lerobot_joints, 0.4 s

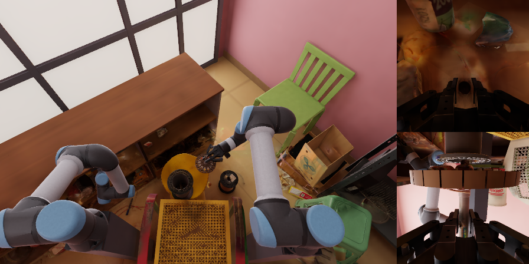R joints -180 3 62 -65 -35 0, 445 -60 326, -57 82 0, -82 -57 1, 15. L joints -174 34 66 -222 -72 -26, 467 661 33, 47 36 -80, 61 -79 0, 19. Camera -123 -17 1588, 51 1 -86, 2 -100 0
{"right_j1.pos": -179.6, "right_j2.pos": 2.9, "right_j3.pos": 62.3, "right_j4.pos": -64.8, "right_j5.pos": -34.6, "right_j6.pos": -0.1, "right_grip.pos": 17, "left_j1.pos": -173.6, "left_j2.pos": 34.1, "left_j3.pos": 65.9, "left_j4.pos": -222.4, "left_j5.pos": -71.9, "left_j6.pos": -26.4, "left_grip.pos": 23}

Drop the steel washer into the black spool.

{"right_j1.pos": -179.6, "right_j2.pos": 2.9, "right_j3.pos": 62.3, "right_j4.pos": -64.8, "right_j5.pos": -34.6, "right_j6.pos": -0.1, "right_grip.pos": 0, "left_j1.pos": -175.4, "left_j2.pos": 31.7, "left_j3.pos": 73.0, "left_j4.pos": -227.8, "left_j5.pos": -70.1, "left_j6.pos": -27.4, "left_grip.pos": 0}
